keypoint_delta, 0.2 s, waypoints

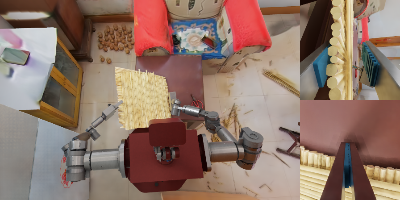R 154 1401 471, -5 94 34, 12 34 -93, 0. L -239 1307 426, 67 22 71, 27 -96 5, 34. Camera 1416, -1 95 33, 100 1 0

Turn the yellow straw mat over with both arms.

R498497502499500501499500501 L502488500491535498509469502
